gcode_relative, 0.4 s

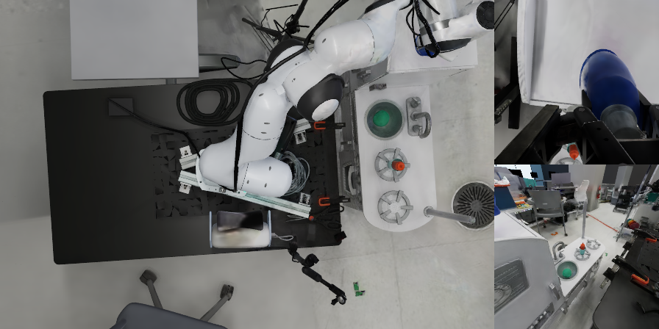R 578 375 504, 1 6 -100, 98 20 2, 40. Camera -58 22 2029, 5 0 -100, 100 -3 5

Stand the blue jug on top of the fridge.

G91 G1 X1.0 Y6.2 Z-28.4 A0.0 B0.0 C-0.1 S0.0
